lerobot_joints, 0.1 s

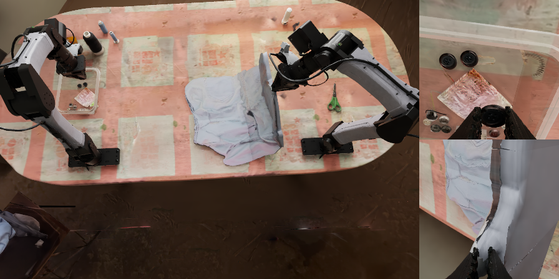R joints 41 78 80 -74 -26 37, 158 -221 237, -9 52 -85, 12 -84 -52, 9. L joints 7 104 79 -66 0 1, 324 504 87, -3 0 -100, 9 -100 0, 19. Camera -209 4 1010, 25 0 -97, -5 -100 -1
{"right_j1.pos": 41.4, "right_j2.pos": 78.3, "right_j3.pos": 80.1, "right_j4.pos": -73.8, "right_j5.pos": -26.3, "right_j6.pos": 37.2, "right_grip.pos": 10, "left_j1.pos": 6.8, "left_j2.pos": 104.4, "left_j3.pos": 79.1, "left_j4.pos": -66.0, "left_j5.pos": 0.2, "left_j6.pos": 1.2, "left_grip.pos": 20}

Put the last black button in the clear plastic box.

{"right_j1.pos": 41.4, "right_j2.pos": 78.3, "right_j3.pos": 80.1, "right_j4.pos": -73.8, "right_j5.pos": -26.3, "right_j6.pos": 37.2, "right_grip.pos": 0, "left_j1.pos": 6.7, "left_j2.pos": 105.3, "left_j3.pos": 74.2, "left_j4.pos": -59.1, "left_j5.pos": 0.3, "left_j6.pos": 2.5, "left_grip.pos": 14}
